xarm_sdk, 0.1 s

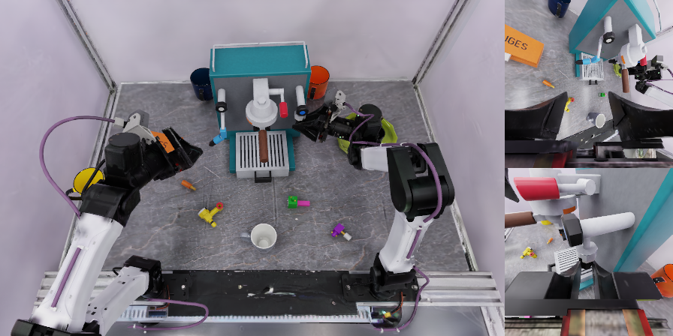R 427 -98 170, 35 94 3, 94 -35 1, 21. L 266 200 254, 81 -34 -47, -1 -82 58, 84. Camera -162 11 952, 49 3 -87, 1 -100 -2
right.set_servo_cartesian([426.8, -98.1, 169.5, 11.6, -88.1, -122.3])
right.set_gripper_position(212)
left.set_servo_cartesian([266.2, 199.9, 253.9, 129.1, -42.0, 38.8])
left.set_gripper_position(850)

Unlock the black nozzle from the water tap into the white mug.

right.set_servo_cartesian([430.8, -100.2, 170.5, -3.1, -88.1, -120.7])
right.set_gripper_position(0)
left.set_servo_cartesian([266.1, 199.9, 254.1, 129.1, -41.9, 38.6])
